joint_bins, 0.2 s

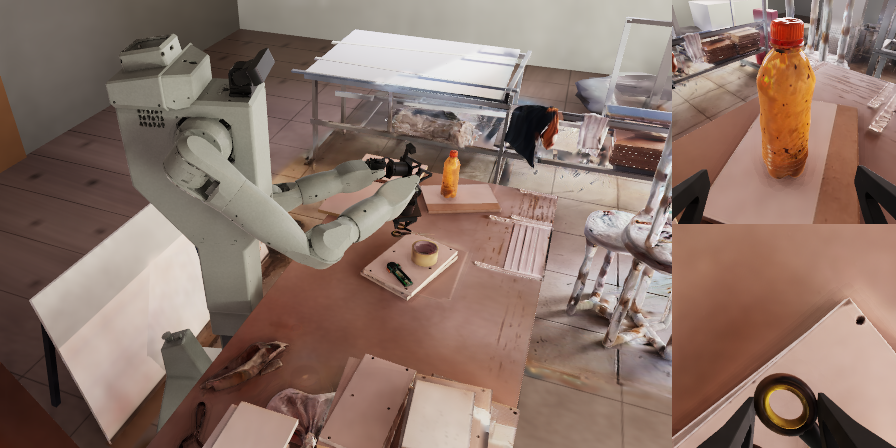R joints -52 -5 67 68 18 -36 75, 563 225 116, -11 32 -94, 96 30 -1, 38. L joints 6 4 26 -91 2 20 0, 640 558 161, 87 44 -21, 45 -89 0, 89. Camera 550 -1527 1307, -10 82 -56, 99 12 0

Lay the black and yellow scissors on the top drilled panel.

125 144 126 102 128 130 121 71 128 128 128 128 128 128 128 255
